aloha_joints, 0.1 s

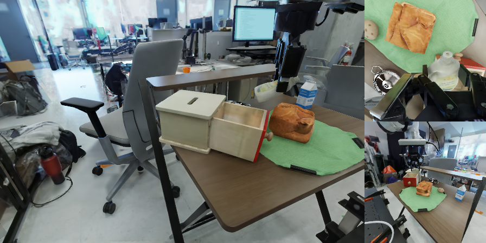R joints 18 19 -9 -123 -1 145 -40, 573 87 162, 4 -5 -100, -77 64 -6, 55. Camera 265 454 281, 84 -31 -46, -36 -93 -2
[0.317, 0.339, -0.154, -2.146, -0.015, 2.527, -0.694, 0.62]

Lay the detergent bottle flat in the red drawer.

[0.281, 0.309, -0.075, -2.226, 0.149, 2.683, -0.713, 0.17]
